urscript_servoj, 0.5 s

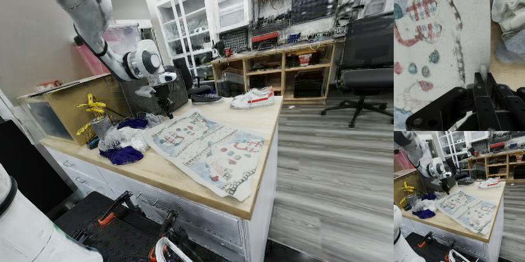R joints 13 31 4 -106 -6 138 38, 621 183 92, 1 -1 -100, 33 95 -1, 9. Camera 55 -361 381, 72 51 -47, 47 -86 -21
servoj([0.2201, 0.5369, 0.0742, -1.8574, -0.0964, 2.4113, 0.6637])
rq_move(229)

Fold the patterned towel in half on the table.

servoj([0.2083, 0.3505, 0.0857, -1.7278, -0.0371, 2.0841, 0.6005])
rq_move(254)
